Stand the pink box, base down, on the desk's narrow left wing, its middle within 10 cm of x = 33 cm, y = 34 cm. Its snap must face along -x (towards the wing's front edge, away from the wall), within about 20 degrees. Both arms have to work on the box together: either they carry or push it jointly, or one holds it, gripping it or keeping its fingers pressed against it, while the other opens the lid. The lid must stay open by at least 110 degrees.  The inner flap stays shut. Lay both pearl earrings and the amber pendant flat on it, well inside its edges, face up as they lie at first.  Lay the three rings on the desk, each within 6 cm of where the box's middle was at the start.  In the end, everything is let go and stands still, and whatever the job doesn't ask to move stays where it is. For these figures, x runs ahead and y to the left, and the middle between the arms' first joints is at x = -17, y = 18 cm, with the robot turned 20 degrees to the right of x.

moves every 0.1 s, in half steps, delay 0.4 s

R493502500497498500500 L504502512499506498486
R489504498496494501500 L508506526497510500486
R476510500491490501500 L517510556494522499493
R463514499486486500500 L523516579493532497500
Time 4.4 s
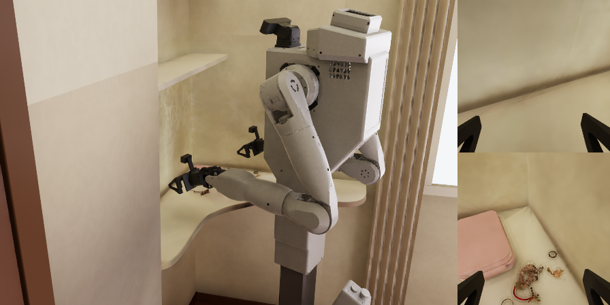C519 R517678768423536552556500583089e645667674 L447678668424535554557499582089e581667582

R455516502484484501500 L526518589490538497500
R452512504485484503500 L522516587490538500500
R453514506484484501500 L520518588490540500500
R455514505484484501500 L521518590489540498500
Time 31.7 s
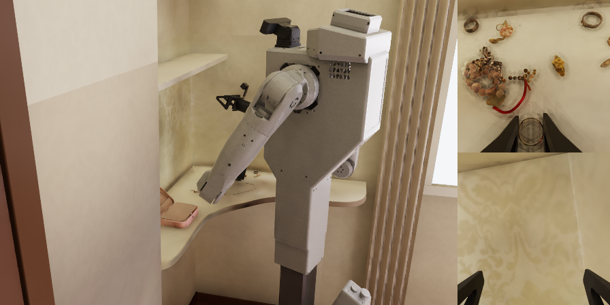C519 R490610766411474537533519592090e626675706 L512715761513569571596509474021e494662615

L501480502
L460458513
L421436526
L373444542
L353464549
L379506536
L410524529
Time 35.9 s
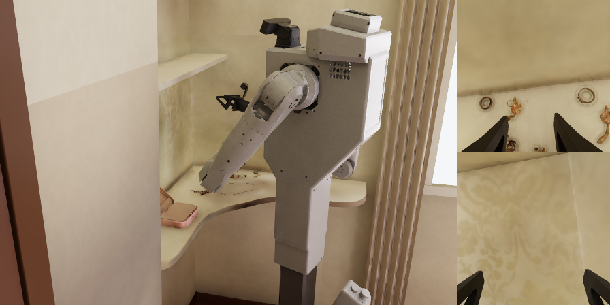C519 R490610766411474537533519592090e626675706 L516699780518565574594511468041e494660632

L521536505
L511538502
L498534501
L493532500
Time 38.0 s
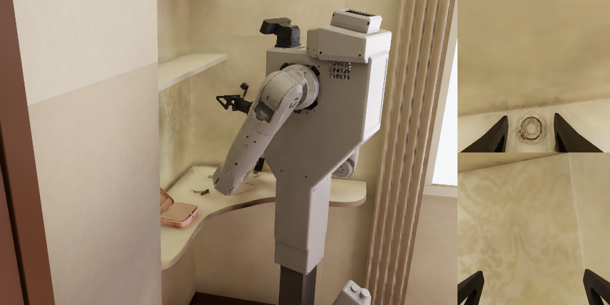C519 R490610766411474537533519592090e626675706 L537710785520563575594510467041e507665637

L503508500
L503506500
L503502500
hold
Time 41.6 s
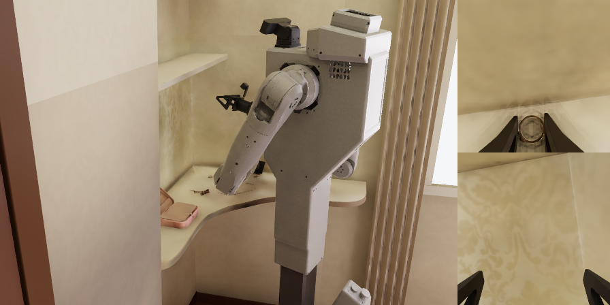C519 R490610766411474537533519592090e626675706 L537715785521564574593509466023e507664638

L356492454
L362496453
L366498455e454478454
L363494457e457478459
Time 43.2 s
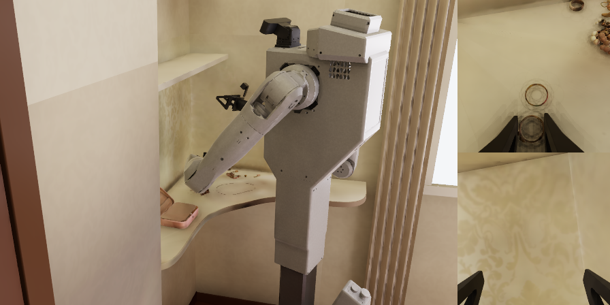C519 R490610766411474537533519592090e626675706 L473714764520564575594509467023e481654619

L507498503
L504498502
hold
hold
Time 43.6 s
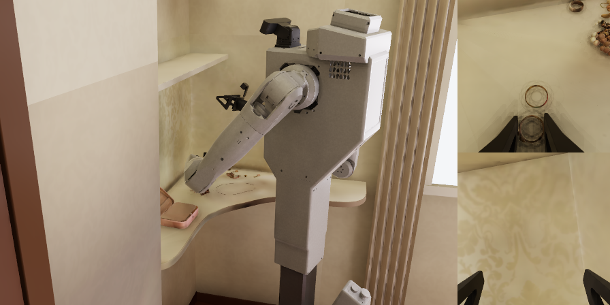C519 R490610766411474537533519592090e626675706 L473714764520563575594510467023e481654619

L503498500500500500514
L500500500500500500514
L500500500500500500510
hold
hold
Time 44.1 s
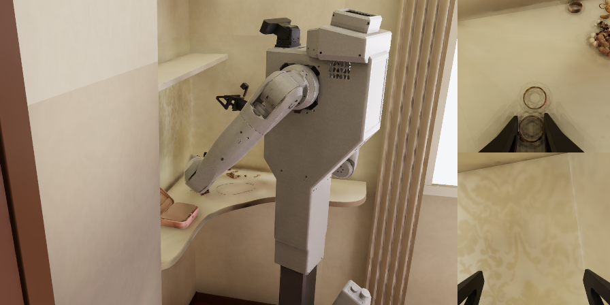C519 R490610766411474537533519592090e626675706 L474714764520563575594510466025e481654619

hold
hold
L500496500
L500492500
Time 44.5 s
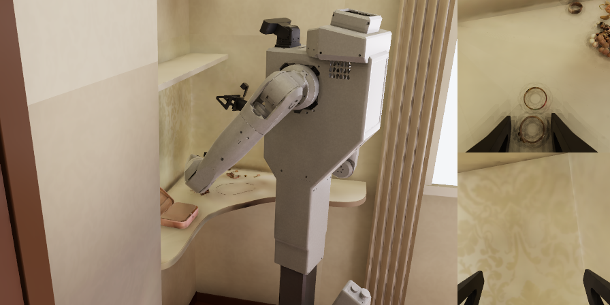C519 R490610766411474537533519592090e626675706 L474714764520563575594510466036e481654619

L499472498
L498450501
L532444524500512503500
L554450545496522505500
L578452570497530507500
L600452587499534506500
L598460585499532506500
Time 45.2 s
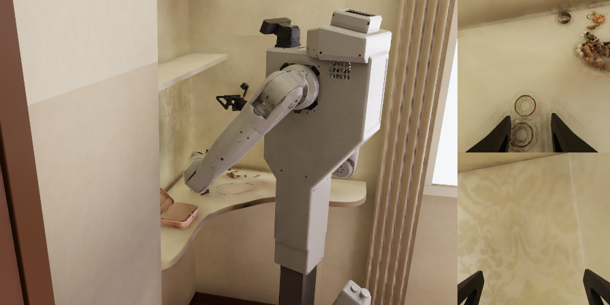C519 R490610766411474537533519592090e626675706 L477710764522564574593509464036e481653620

L587466579499528506500
L564478563501516504500e526492572
L547488550502506503500e531502551
L535504536
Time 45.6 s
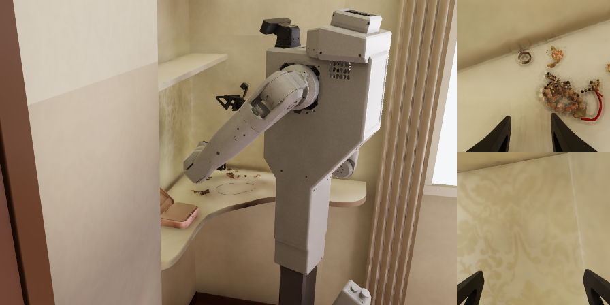C519 R490610766411474537533519592090e626675706 L492705773533568566585509447036e479650630

L536524526
L523530516
L509530509
L501528504
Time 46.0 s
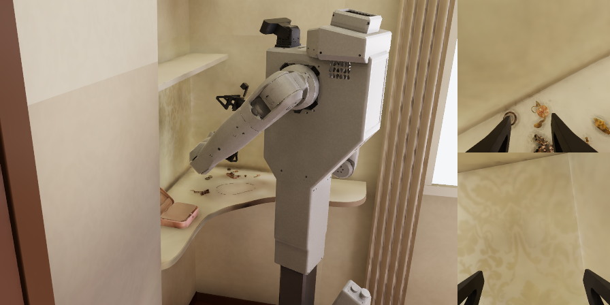C519 R490610766411474537533519592090e626675706 L507699787540568561576512436036e483647646

L495530503
L496524501
L498516501
L500504503
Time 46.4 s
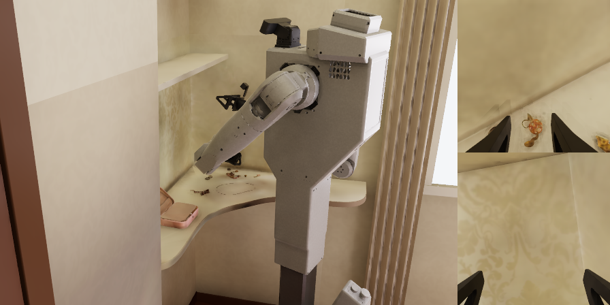C519 R490610766411474537533519592090e626675706 L512705789540569560576511436036e488649649

L498500504
L498498504
L495498503
L497500502
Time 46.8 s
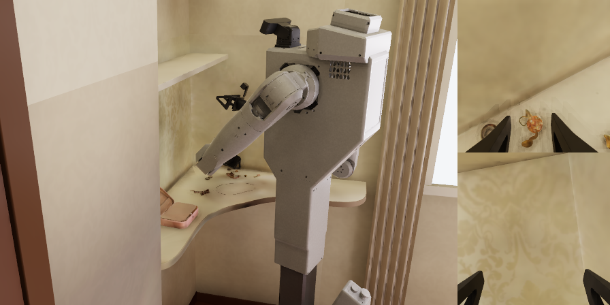C519 R490610766411474537533519592090e626675706 L511710789540569560576511436036e489650650

L495500503
hold
hold
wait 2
L500504500
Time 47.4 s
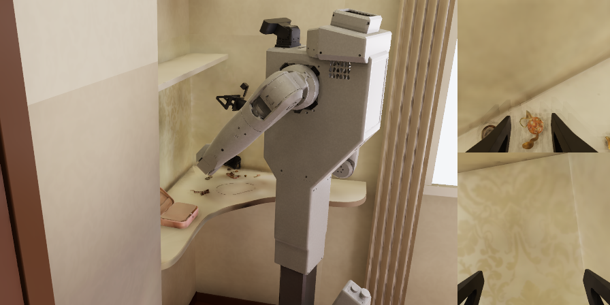C519 R490610766411474537533519592090e626675706 L511710789540569560576512436036e489650650

L502510499
L502516499
L503522498
L503522498
L503518498
L502512499
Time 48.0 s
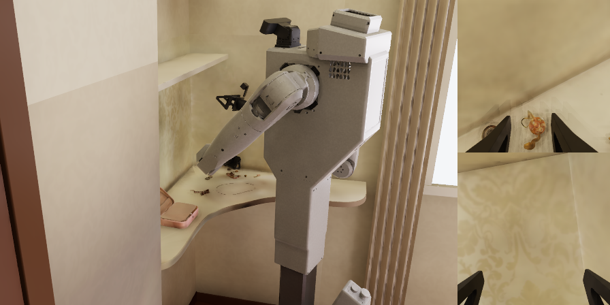C519 R490610766411474537533519592090e626675706 L511711790540569561576512437036e490650650

L500508500
L502506499
L502504499
L502504499
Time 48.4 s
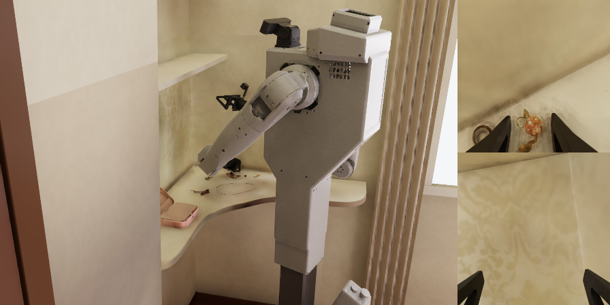C519 R490610766411474537533519592090e626675706 L511714789540569561576512437036e491650651

L500504497
L500504497
L502504499
L502504499
hold
L502502499498500501495
L500502500498500501495
L500502500500500500490
L500500500500500500490
L499500498500500500490
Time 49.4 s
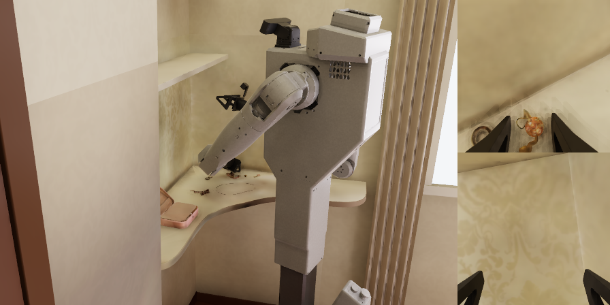C519 R490610766411474537533519592090e626675706 L511714790540569561576512437035e491650651

L497500500498500501490
L496500501500500500490
L496498501500500500492
L496500498500500500493
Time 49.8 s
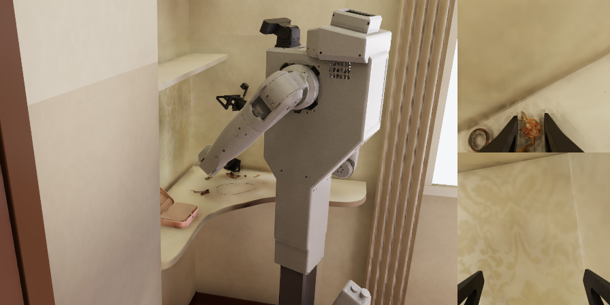C519 R490610766411474537533519592090e626675706 L512715789540569561576512436022e491651651

L497498500500500500495
L500498500500500500505
hold
hold
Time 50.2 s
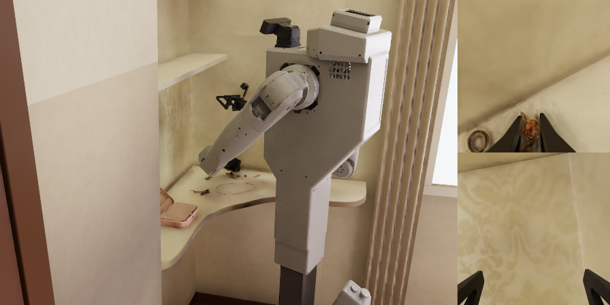C519 R490610766411474537533519592090e626675706 L512715790540569561576512436016e492651651

hold
L500488500
L499480498
L485454471500496500500
L483456468
L466444448502490499500
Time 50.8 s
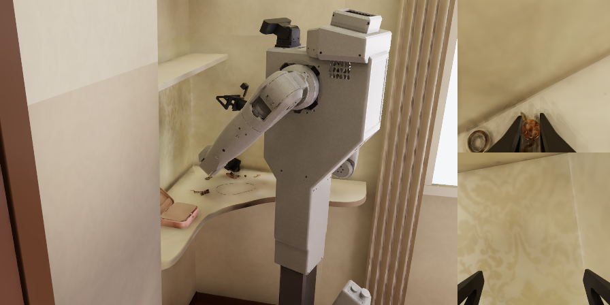C519 R490610766411474537533519592090e626675706 L512715790540569561576512436016e492651651

L470468460500490500500
L474474438500484497500
L471494445500482500500
L480492419500478497500
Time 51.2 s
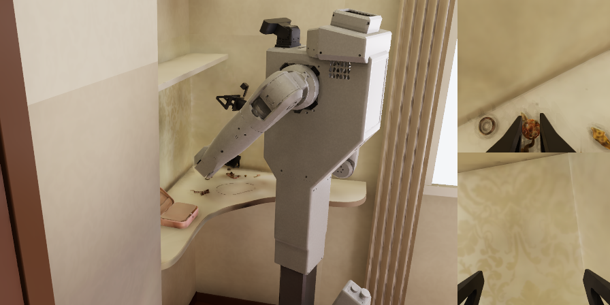C519 R490610766411474537533519592090e626675706 L510707785538569561578512438016e487651644

L477502436499482498500
L467498411499474496500
L447500389499464498500e524532371
L451486371500460497500e538532352
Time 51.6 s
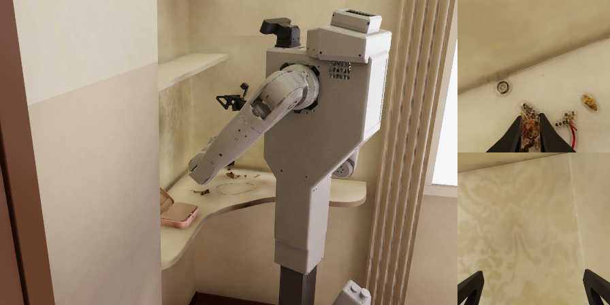C519 R490610766411474537533519592090e626675706 L504702776530569566584513448016e484653631

L447504351498458497500e545526344
L445508341498456497500e551518340
L443504338498454497500e557510341
L439496335499450498500e564502343
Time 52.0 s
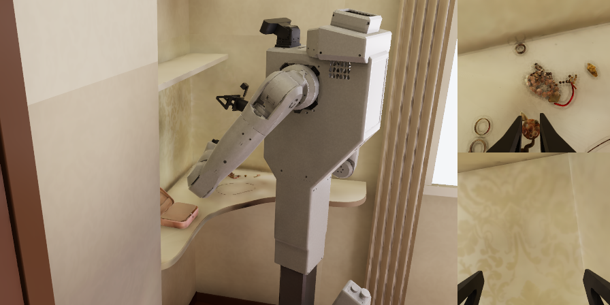C519 R490610766411474537533519592090e626675706 L495698760516568571593514466016e486657613

L436496328499448498500e569494344
L436496321499446498500e576486344
L430496310498444497500e581478343
L426494303498440497500e585470346
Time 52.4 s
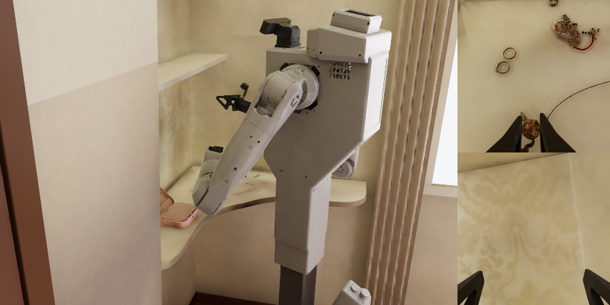C519 R490610766411474537533519592090e626675706 L483698737498569573599513491016e493660590

L422492294499438498500e590462347
L420494285499434498500e593456350
L416494275499430498500e598450354
L423510288499438498500e583444364
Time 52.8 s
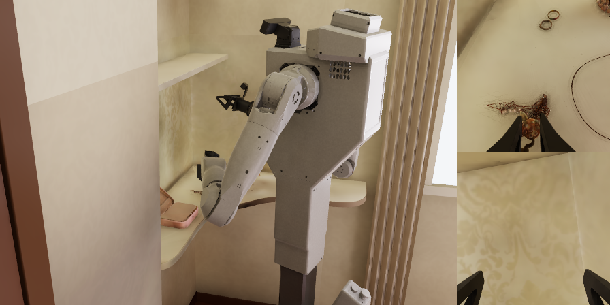C519 R490610766411474537533519592090e626675706 L473697716480568570598512515016e502660571

L428524299497446500500e569438376
L442540330496460498500e552442396
L457550362496470498500e536450419
L480546412496484498500e521466449
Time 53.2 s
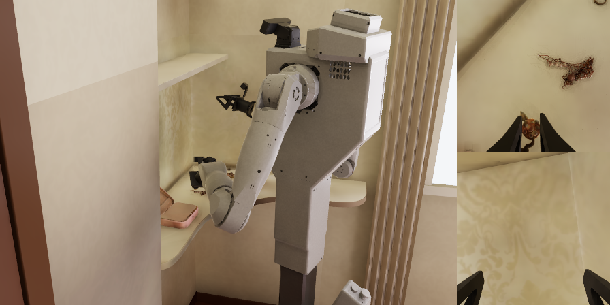C519 R490610766411474537533519592090e626675706 L464696698466568565593512536016e510657557

L501534463
L506516498
L500502507
L499498506
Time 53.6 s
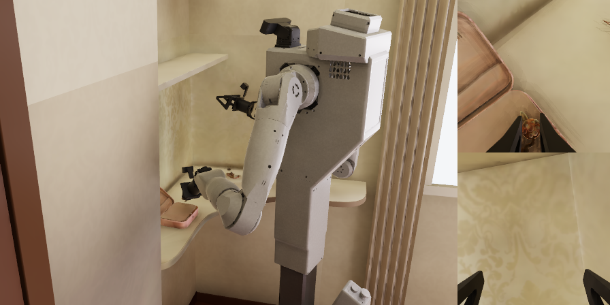C519 R490610766411474537533519592090e626675706 L453701672452568555582512556016e518650543

L499496506
L497496507
L499496506
L498496504
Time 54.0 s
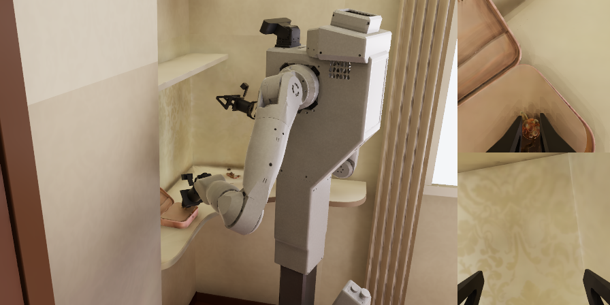C519 R490610766411474537533519592090e626675706 L454705668453570553582512557016e519648540

L498496504
hold
hold
hold
hold
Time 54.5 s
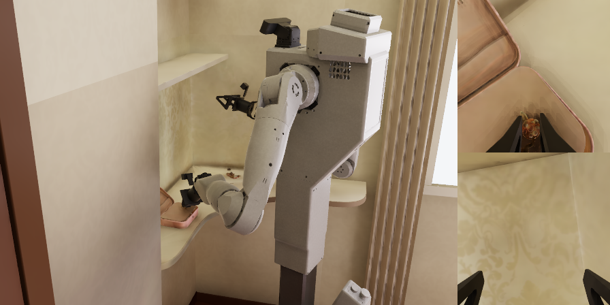C519 R490610766411474537533519592090e626675706 L454705669453570553582512557016e519648540

L500500500500500500521
L500500500500500500521
L500500500500500500514
hold
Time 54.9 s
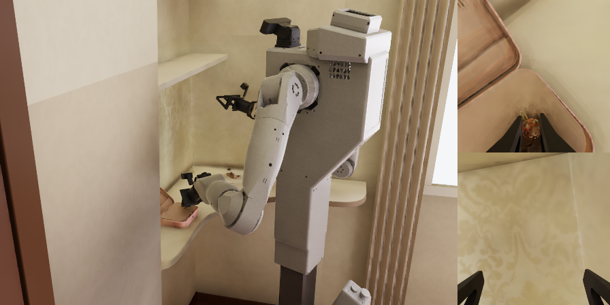C519 R490610766411474537533519592090e626675706 L454705669452570554581512557016e519648540

hold
hold
hold
L500496500
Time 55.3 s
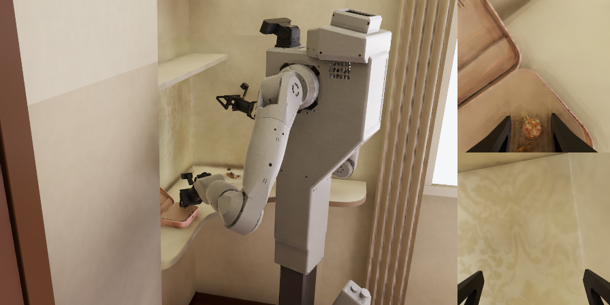C519 R490610766411474537533519592090e626675706 L454705669452570554581512557035e519648540

L500492500
L501470502
L501448502
L519454548503510500500
L538476593503520500500
L545492624502526499500
L533486635504526502500e448542590
L531488639503528505500e440536596
